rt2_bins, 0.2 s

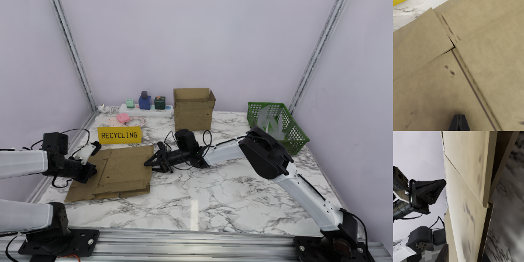R 275 200 45, -18 94 -27, 1 -28 -96, 24. L 243 404 33, 54 -20 -82, -37 -93 -1, 0. Camera -207 31 640, 77 -2 -64, 1 -100 5

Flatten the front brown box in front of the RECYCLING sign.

0 130 109 125 119 127 128 186 128 128 126 128 128 128 254
